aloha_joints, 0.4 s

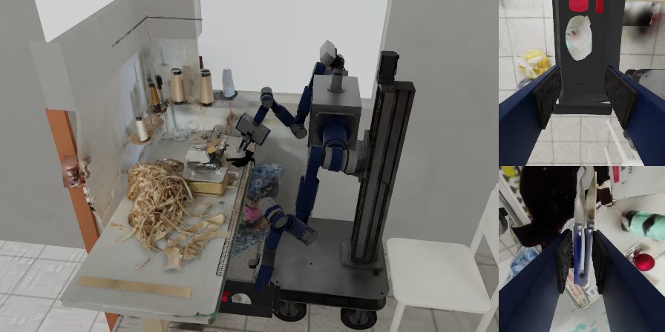R joints -75 94 68 -124 -17 120 -59, 405 -234 66, 39 -15 -91, 86 -30 42, 18. L joints -96 -86 43 -132 -10 130 40, 226 588 28, 21 0 -98, 1 -100 0, 43. Camera 113 1616 1232, 12 -82 -56, -99 -14 0
[-1.673, -1.498, 0.754, -2.306, -0.170, 2.277, 0.694, 0.50, -1.311, 1.642, 1.180, -2.172, -0.302, 2.097, -1.029, 0.21]

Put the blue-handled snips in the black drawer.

[-1.673, -1.498, 0.754, -2.306, -0.170, 2.277, 0.694, 0.49, -1.503, 1.671, 0.909, -2.481, -0.469, 1.991, -0.906, 0.00]
